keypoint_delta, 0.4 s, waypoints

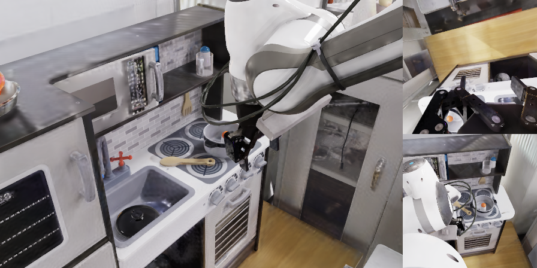R 114 461 624, 13 98 15, -80 19 -56, 77. Camera 737, 0 54 84, 100 1 0

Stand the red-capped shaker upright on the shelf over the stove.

R509517554465502520475491532
